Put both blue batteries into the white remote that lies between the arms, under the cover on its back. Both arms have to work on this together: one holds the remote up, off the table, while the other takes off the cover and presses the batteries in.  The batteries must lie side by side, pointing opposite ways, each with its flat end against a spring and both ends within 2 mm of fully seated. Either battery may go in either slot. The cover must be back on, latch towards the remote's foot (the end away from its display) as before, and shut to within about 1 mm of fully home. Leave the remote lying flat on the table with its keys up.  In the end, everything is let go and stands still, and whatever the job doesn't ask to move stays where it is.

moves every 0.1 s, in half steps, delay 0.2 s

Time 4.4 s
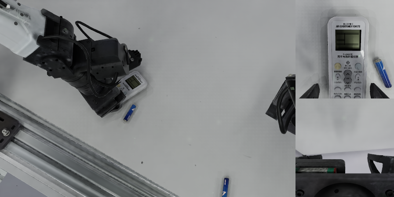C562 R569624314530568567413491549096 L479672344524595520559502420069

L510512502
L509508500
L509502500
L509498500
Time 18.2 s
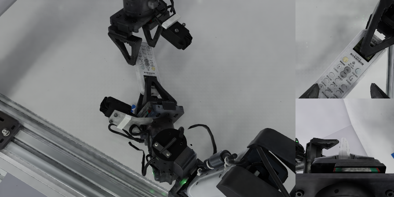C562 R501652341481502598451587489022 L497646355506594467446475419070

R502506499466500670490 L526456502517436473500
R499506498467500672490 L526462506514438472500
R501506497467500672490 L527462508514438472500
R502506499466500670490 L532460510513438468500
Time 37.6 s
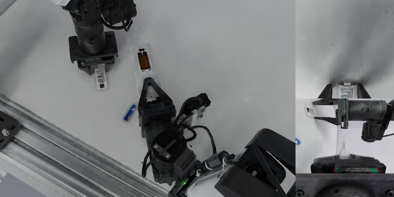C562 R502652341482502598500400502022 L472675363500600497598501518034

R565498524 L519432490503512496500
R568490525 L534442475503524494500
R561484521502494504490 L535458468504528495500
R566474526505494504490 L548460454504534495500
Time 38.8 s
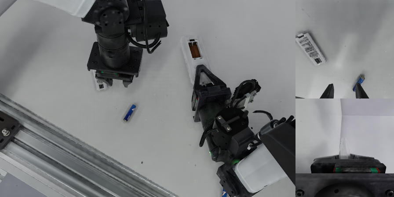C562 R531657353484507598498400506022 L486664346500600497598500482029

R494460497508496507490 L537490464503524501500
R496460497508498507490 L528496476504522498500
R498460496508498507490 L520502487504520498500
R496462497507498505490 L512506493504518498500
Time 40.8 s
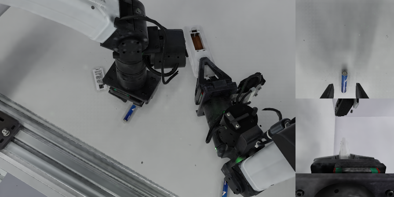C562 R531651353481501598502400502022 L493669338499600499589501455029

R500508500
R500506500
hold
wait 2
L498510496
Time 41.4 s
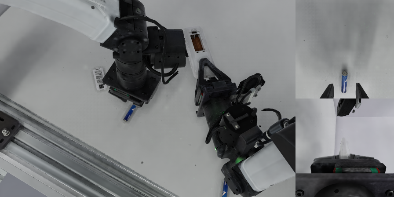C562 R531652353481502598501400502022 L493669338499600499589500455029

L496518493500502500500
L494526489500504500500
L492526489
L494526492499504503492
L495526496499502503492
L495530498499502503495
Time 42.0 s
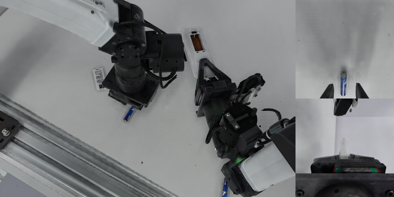C562 R531652353481502598501400502022 L493671337500600499589500454028

L492526498
L492524498
L495520498
L495518498
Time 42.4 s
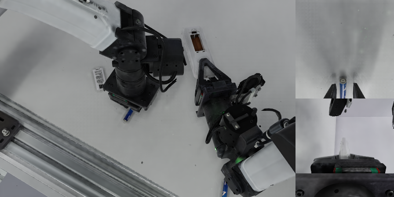C562 R531652353481502598501400502022 L493674337500600499588500453022

L492516498
L492512498
L490510498
L490510498
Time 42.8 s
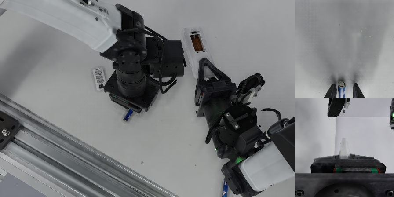C562 R531652353481502598501400502022 L494675337501600499588499453022

L492510498
L492510498
L495506498
L497504499
L497502499
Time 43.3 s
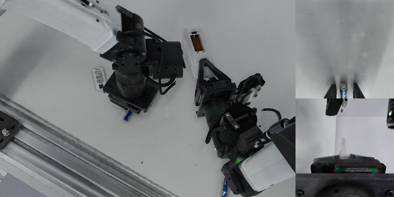C562 R531652353481502598501400502022 L493676337500600499588500453022

L497502499
L497502499
L497502499
L497502499
L497502499
L497502499
L497502499
L497502499
L497502499500500500479
L497502499500500500479
L496502497499500503490
L496502497499500503492
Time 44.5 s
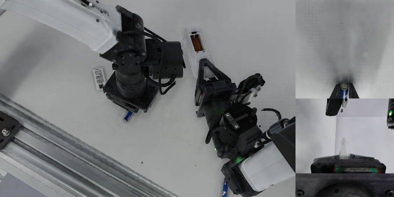C562 R531652353481502598501400502022 L493676337500600499588500453010

L497502499499500503492
L497502499499500503492
L497502499
L497502499
L497502499
L497502499
L497502499
L497502499
L497502499
L497502499
hold
L497502499
L497502499
hold
L497502499
L497480504
L498458510
R479500491 L499430519505488502492
R457500482 L509402525514476497492
R457500484 L519404526516474491492
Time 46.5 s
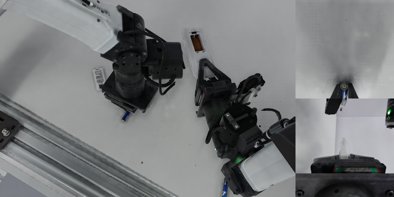C562 R531652353481502598501400502022 L491675337496600499588503452009

R439500479 L519394531519468490492
R434500479 L515386533523464488492
R440500482500506500490 L515388533522464486492
R433502477500506500490 L516380534525462484492
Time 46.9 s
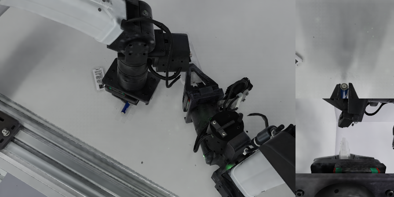C562 R524652349478502598501400502022 L491669339492600502591508458009

R433504477499506498490 L511378537526460486492
R445506482499508498490 L509386534525462484492
R445506482496508497490 L507384542527460483492
R448506483496508497490 L503384548528458485492
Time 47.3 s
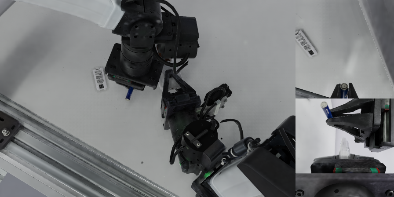C562 R511651345478501598502400501022 L494657343491599511596512475009

R462506489496508497490 L504392546525464484492
R479508495499506498490 L508400562527462483492
R498512501498506496490 L501414574529460487492
R505512504499506498490 L500428572527464488492
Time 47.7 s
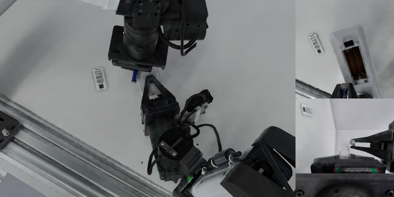C562 R502650341478501598502400501022 L496645347492598519599510489009

R503506505 L503444578529462487492
R501502506 L501460574529462487492
R501500506 L505466565526466486492
R500498504 L508478545522474486492
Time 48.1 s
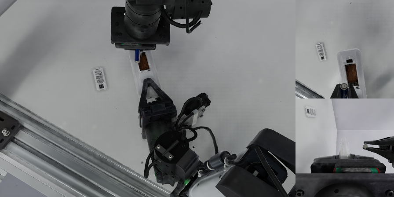C562 R501652340479502598501400502022 L496639354491596526600508503009

L508488528517482486492
L509494516513488486492
L509498513511490487492
L509500513510492485492
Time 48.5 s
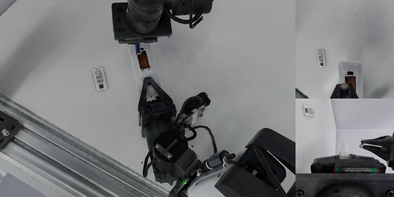C562 R502651341480501598501400501022 L496639360488594532599508514009

L513496511510494485492
L513498511510494485492
L514494509510494485492
L514496509510494485492
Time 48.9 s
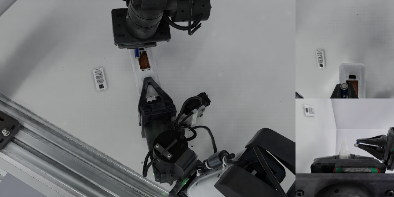C562 R502652341481501598501400501022 L495643360487594532598508515009

L514490509510494485492
L512484509510494485492
L513480511510494485492
L511480512510494485492
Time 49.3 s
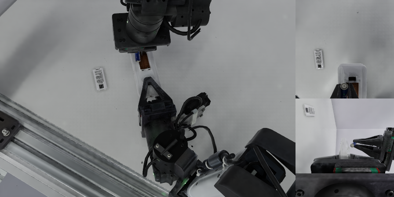C562 R502652341481501598501400501022 L495645359487594532598508516009

L510478510511494487492
L508478511511494487492
L507478510509496488492
L506480508506498490492
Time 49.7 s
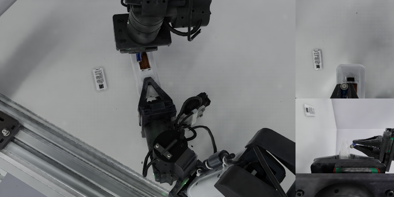C562 R502652341481501598501400502022 L496645359488594533598507517009

L503480505504498491492
L502480504501500493492
L501486502
L498496501
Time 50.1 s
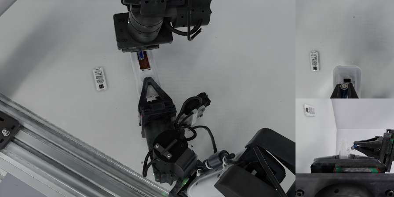C562 R502652341481501598501400502022 L497644360491593536598502518009

hold
L500504500
L499504498
L499504498
L499504498
L499504498
L501504497
L501504497
L499504498
L502512490
L502518483
L502520483
L504522482
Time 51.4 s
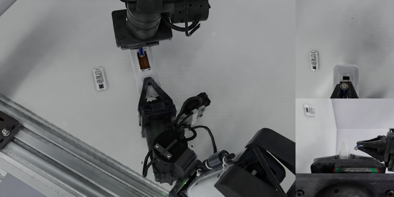C562 R502652341481501598501400502022 L497642361493593536598500518009

L505522484
L505522488
L504524491
L507524492
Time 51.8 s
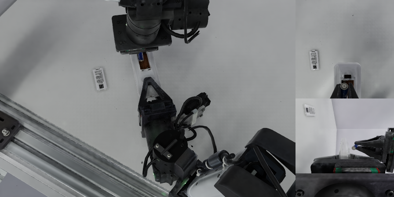C562 R502652341481501598501400502022 L497644359492593536599502516009

L504524491
L504522491
L504522491
L505520493
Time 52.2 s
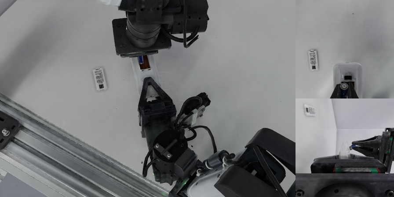C562 R502652341481501598501400502022 L497646359493593536599502516009

L505518493
L503516494
L503514494
L501514493
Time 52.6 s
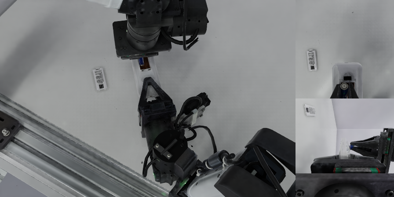C562 R502652341481501598501400502022 L497647358493593536599501516009

L501514493
L501512493
L502510495
L501508497
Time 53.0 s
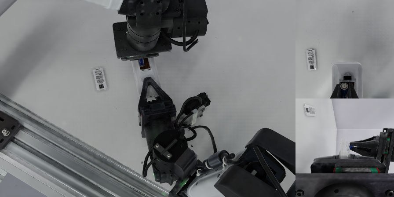C562 R502652341481501598501400502022 L497648358493593536599501517009

L500504500
hold
hold
hold
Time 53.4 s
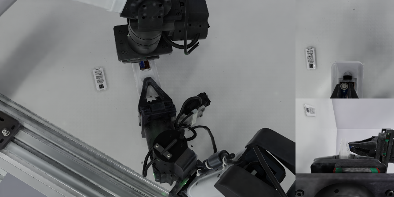C562 R502652341481502598500400502022 L497649357493593536598501518009

L498500496
L496502493
L498502488
L499500482
L499498485
L497498490
L497500490
L497500490
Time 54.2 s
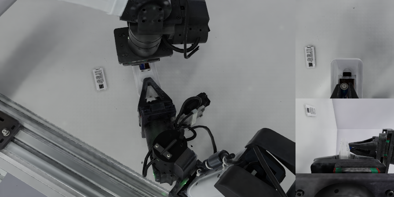C562 R501652341480502598500400502022 L497649356493593536598500518009

L497500490
L497500490
L498500492
L498500492
L498500492
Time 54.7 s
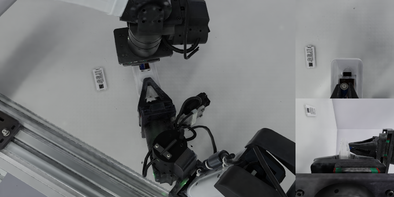C562 R501652341480502598500400502022 L497649356493593537598500519009

L499500494
L500500496
L500500496
L500500496
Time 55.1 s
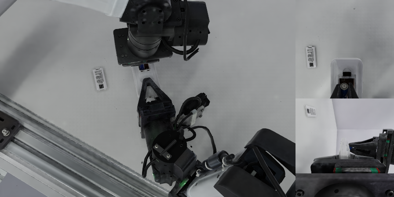C562 R501652341480502598500400502022 L497649356492592537598501518009

L500500496
L500500496
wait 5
L500500500498500501507
L499500503
L499500503498500501509
hold
hold
hold
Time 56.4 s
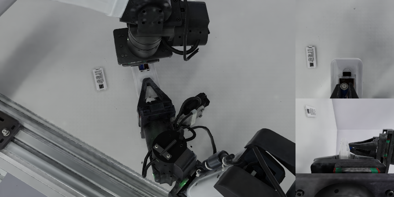C562 R501652341480502598500400502022 L497649356492592537598501518009

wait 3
L501500502500498500514
hold
L500498504500498500496
L499496514507500501488
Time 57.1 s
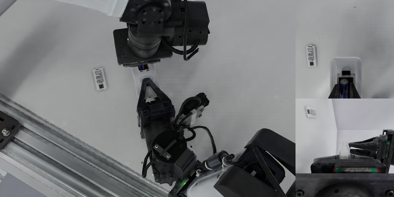C562 R501652341480502598500400502022 L497649355492593535598501518018

R496504497 L501492520511500499492
R498502496 L499494519511498499500
R498502496 L499494519511498499500
L499494519511500499500
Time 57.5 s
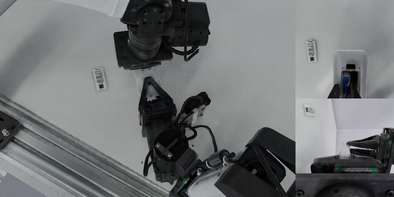C562 R502652341480501598501400501022 L497650353492595532598502518015

L500494516509500500514
R496502497 L500494516509500500508
R496502497 L499488512507500501505
R494504497 L500486504
R495504498 L500484504
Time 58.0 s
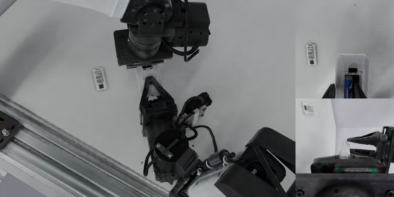C562 R503651342482501598501400501022 L497649355492593536598501518024

R495504498 L499484507
R495504498 L499484512
R495504498 L500484513
R497504499 L502484512
